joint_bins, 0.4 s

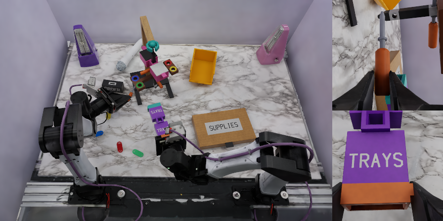R joints 81 96 42 27 61 25, 194 51 105, 92 30 -24, 30 -95 -4, 55. L joints 10 100 26 64 52 -69, 359 210 112, 72 -68 -13, -6 -25 97, 12. Camera -175 60 936, 50 -1 -87, 0 -100 1

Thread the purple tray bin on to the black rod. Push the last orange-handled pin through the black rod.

127 136 133 137 124 123 129 128 128 128 128 128 127 0
